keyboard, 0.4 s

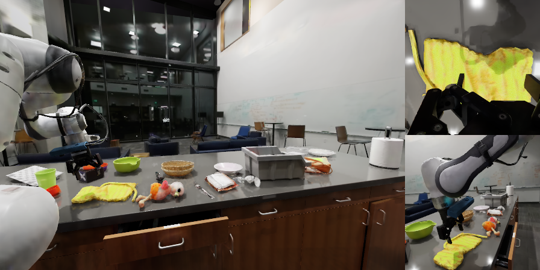R -569 295 723, 21 98 -2, -96 20 -17, 88. Camera 416, 0 12 99, 100 1 0

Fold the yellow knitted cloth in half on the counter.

> a67 f46 s8 i2 q4
